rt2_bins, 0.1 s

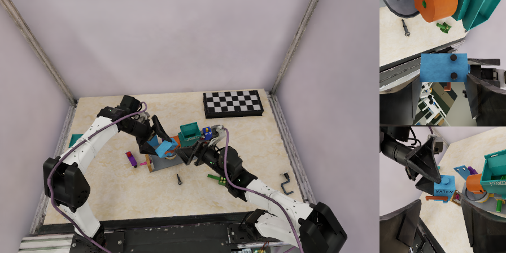R 267 -48 252, 73 69 -5, 48 -56 -68, 74. L 303 39 224, -2 -70 -72, 34 -68 65, 76. Camera -131 -43 983, 56 -3 -83, -6 -100 0

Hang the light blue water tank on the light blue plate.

0 128 128 128 128 128 128 45 128 128 128 128 128 128 157
